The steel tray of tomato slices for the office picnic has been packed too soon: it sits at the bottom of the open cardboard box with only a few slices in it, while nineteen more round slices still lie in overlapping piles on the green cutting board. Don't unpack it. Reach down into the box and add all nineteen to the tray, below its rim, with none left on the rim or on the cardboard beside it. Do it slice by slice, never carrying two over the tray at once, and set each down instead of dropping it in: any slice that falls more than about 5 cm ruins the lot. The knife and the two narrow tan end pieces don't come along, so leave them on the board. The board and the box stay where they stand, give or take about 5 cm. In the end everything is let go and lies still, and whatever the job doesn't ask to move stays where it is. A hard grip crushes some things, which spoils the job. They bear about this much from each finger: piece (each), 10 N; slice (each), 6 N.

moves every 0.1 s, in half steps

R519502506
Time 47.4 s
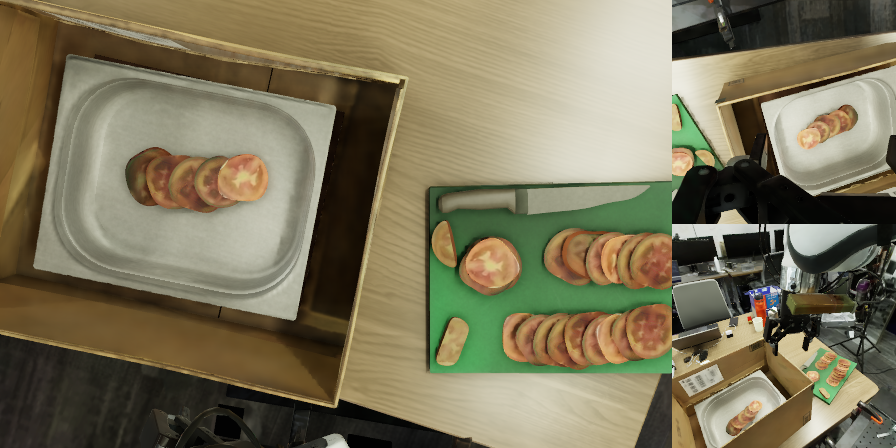C597 R467705181477597500412480543083e493629062

R539506511
R573518523
R601530532
R628552540500496497500
R640572545500494497500
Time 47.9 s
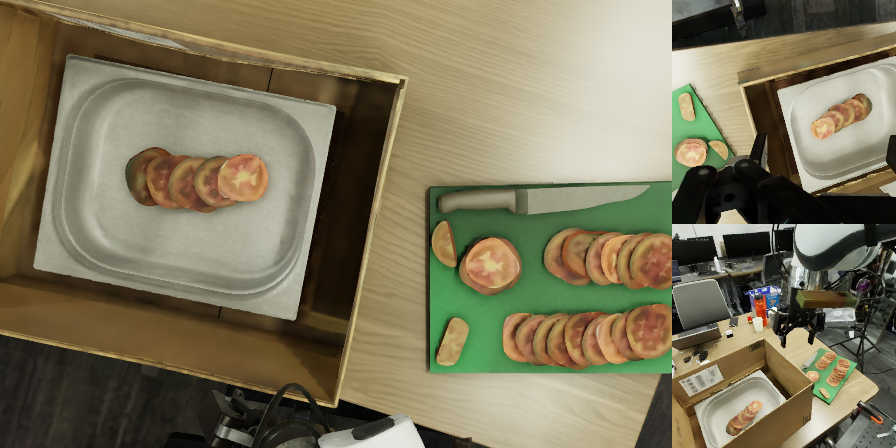C597 R481709185477597500412479544083e494628067

R641592547498490496500
R637606545497488494500
R628618543495484493492
R621624542494480492492
R615632539492478490494
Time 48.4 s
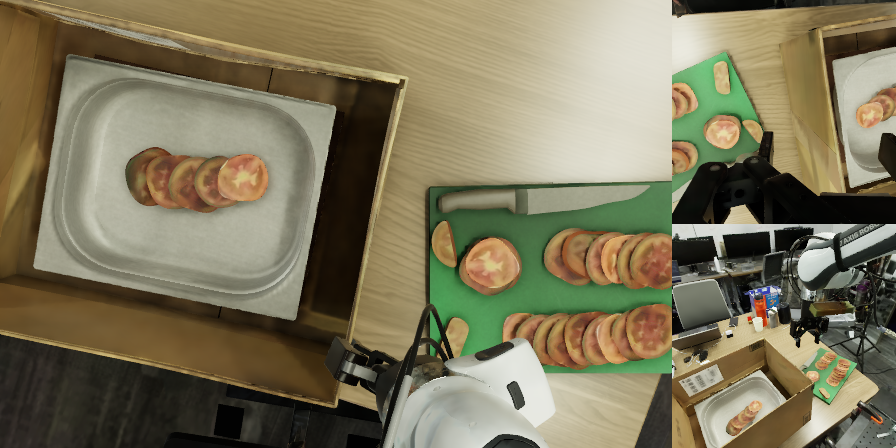C597 R505729192480598496409483539074e498626082

R610636540494476489500
R604640540492476490500
R598642540492474490500
R591646539494476492500
R587652538494478492500
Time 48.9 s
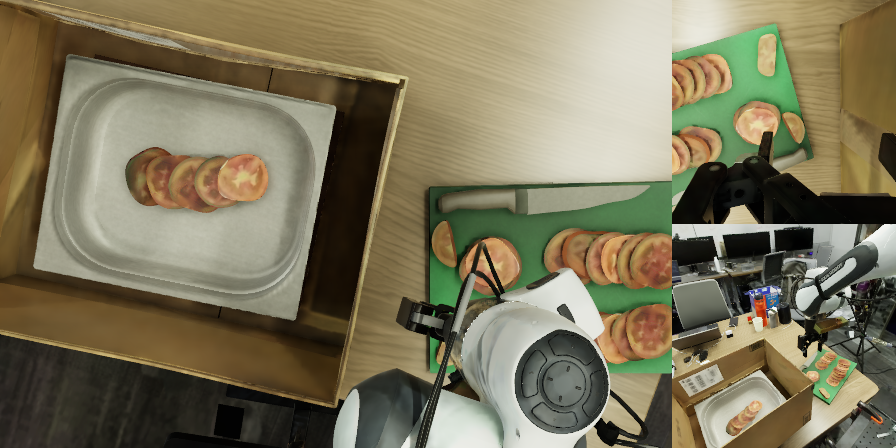C597 R520753196485598490405489528074e504628102

R578656536494482495500
R572658533494484495500
R561650531496488496500
R552642528498490496500
R542622525500494497500
